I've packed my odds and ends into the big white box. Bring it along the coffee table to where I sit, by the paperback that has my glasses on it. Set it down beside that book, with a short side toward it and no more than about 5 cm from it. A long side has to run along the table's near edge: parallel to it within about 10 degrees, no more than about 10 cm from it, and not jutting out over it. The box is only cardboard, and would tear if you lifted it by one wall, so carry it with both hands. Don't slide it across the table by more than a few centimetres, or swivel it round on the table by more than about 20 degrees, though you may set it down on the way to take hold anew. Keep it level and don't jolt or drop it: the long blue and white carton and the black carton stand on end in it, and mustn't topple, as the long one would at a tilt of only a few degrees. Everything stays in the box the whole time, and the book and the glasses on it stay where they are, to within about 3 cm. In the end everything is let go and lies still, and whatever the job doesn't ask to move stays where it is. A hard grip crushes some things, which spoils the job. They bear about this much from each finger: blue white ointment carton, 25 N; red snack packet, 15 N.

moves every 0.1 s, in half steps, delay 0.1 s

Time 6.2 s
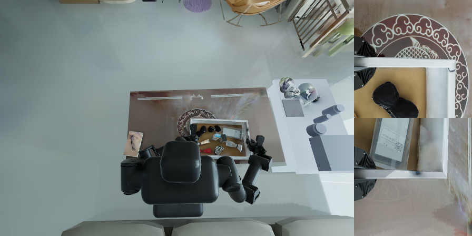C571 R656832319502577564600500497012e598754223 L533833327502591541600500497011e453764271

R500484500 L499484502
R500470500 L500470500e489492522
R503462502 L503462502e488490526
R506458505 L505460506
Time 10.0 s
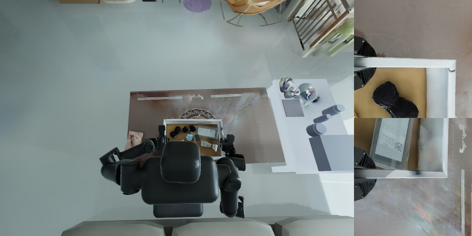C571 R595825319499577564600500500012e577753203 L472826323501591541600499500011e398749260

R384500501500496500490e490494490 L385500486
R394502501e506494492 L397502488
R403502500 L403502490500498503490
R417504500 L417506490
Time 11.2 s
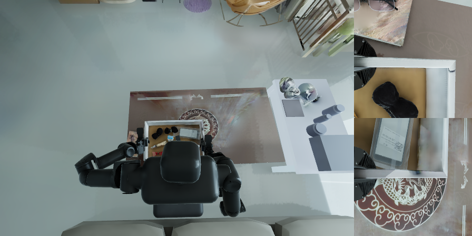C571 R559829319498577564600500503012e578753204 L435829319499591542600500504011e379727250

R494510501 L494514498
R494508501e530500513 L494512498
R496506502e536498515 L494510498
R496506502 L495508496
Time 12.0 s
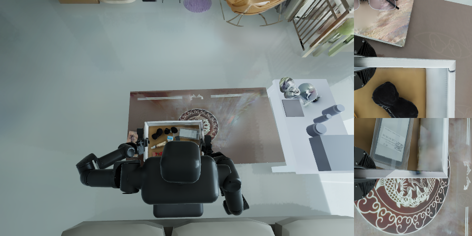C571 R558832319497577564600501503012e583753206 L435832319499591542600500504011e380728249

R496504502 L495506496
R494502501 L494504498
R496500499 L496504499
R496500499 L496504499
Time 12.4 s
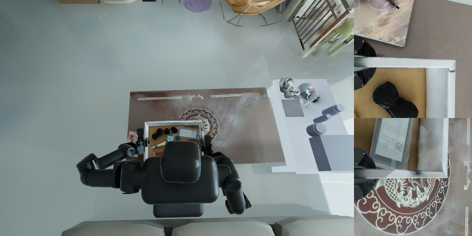C571 R558832319497577564600500504012e586752207 L435833319499591542600500504011e380729249

R496500499 L497504498
R497500500 L497502498
L497502498
L497502498
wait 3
R499500502500500500540 L498500499500500500540
R499500502500500500540 L498500499500500500540
R500502497498498499540 L500500500500500500540
R499504494497498500528 L500498500500500500531
R500494497497500500515 L500490500500500500518
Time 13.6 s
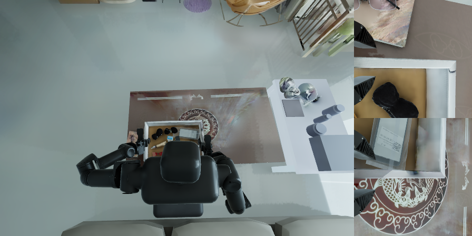C571 R558832320497576565600500504052e586752208 L434833319498591542600500504049e380728249

R500484497498500499507e518494503 L502482501500500500510
R503454500e522488497 L503454502
R501434498 L503430502
R500422500 L504418505
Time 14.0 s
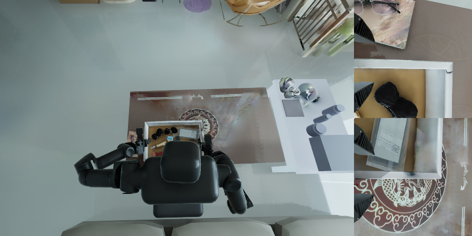C571 R558826319497577564600500504062e588752208 L434827318498591541600500504062e378725249

R503422502 L506418505
R503444502 L506440505
R503464502 L505462506
R502488497 L504484501
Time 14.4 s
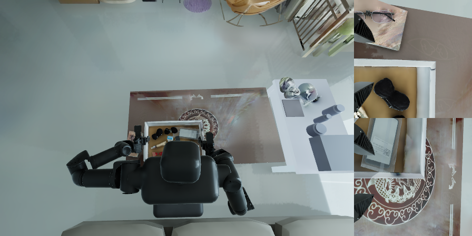C571 R558813320497577564600500504062e589750206 L434814319498591541600500504062e375716250

R501496498 L502492501
hold
hold
L504498501
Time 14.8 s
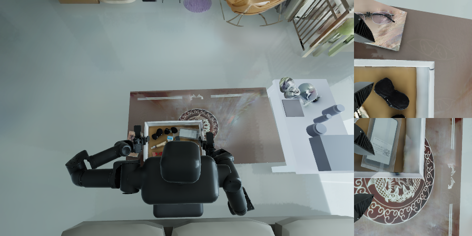C571 R558812320497576564600500504062e589750206 L434813319498591541600501504062e374715250

L504498501
hold
hold
hold
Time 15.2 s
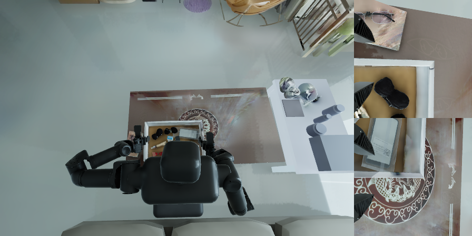C571 R558812320497577564600500504062e588750206 L434813319498591542600500504062e374715250

hold
hold
hold
hold
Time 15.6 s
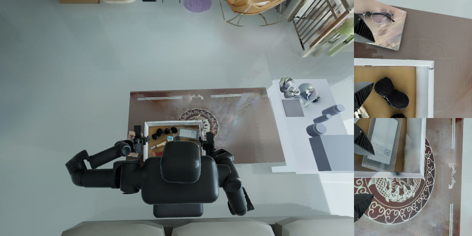C571 R558812320497577564600500504062e588750206 L434813319498591542600500504062e374715250

hold
hold
hold
hold
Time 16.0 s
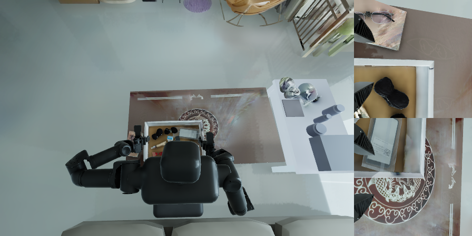C571 R558812320497577564600500504062e588750206 L434813319498591542600500504062e374715250

done
